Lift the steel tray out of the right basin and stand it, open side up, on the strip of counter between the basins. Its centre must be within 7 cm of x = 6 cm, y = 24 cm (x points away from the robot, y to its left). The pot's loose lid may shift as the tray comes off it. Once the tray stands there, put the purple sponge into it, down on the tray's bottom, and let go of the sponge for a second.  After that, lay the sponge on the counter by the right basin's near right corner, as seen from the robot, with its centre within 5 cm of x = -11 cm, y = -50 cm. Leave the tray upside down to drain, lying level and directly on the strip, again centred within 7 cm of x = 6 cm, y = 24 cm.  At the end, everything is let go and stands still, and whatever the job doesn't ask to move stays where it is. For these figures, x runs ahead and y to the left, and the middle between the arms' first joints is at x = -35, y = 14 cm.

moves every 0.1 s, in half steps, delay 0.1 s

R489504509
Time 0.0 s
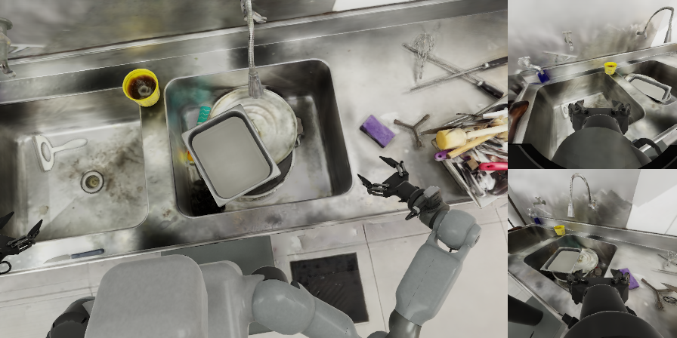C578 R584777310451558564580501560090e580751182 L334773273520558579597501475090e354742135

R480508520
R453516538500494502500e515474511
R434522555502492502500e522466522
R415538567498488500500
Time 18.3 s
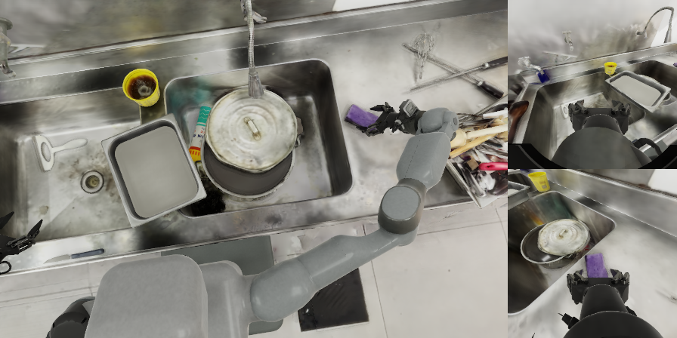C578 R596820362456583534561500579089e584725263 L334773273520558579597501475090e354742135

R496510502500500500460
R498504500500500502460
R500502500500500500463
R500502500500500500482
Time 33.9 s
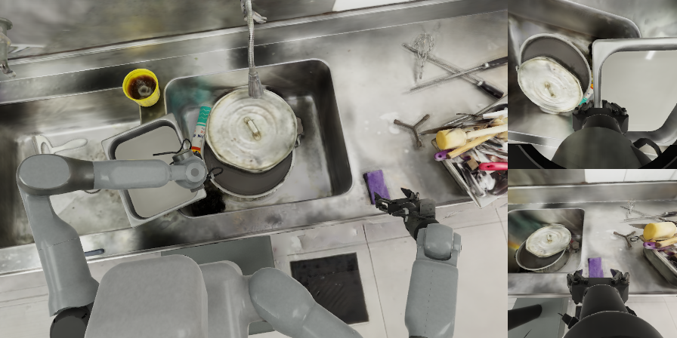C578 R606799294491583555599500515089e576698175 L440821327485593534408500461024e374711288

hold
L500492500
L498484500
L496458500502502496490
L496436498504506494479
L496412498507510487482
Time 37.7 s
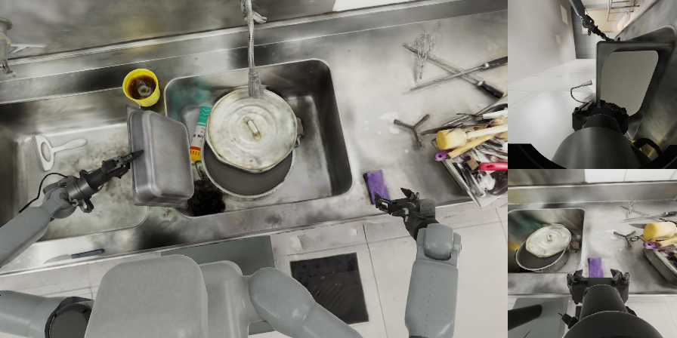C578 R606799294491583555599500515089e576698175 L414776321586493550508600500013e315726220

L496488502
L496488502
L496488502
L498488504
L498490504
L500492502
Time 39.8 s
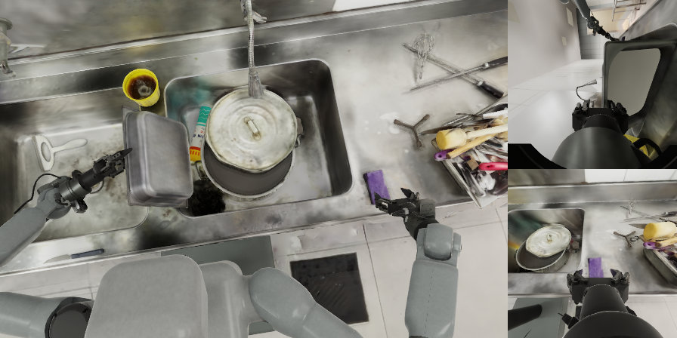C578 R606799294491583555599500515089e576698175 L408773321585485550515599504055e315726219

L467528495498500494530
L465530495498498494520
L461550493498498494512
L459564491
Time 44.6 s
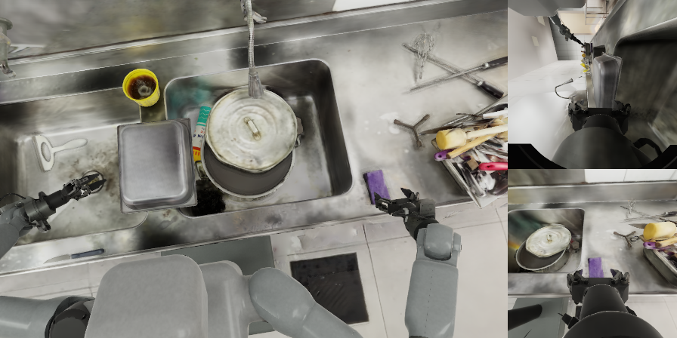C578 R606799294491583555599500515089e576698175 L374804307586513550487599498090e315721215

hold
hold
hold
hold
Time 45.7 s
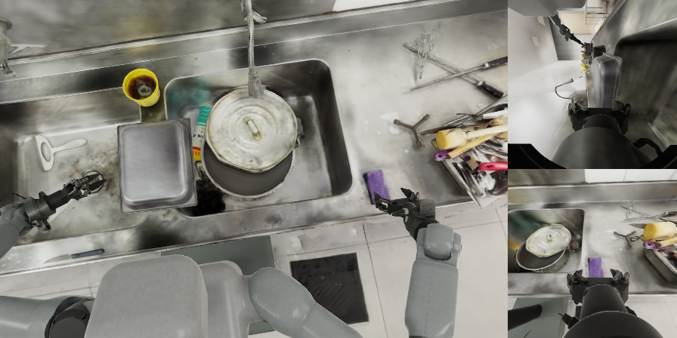C578 R606799294491583555599500515089e576698175 L374804307586513550487599498090e315721215

done
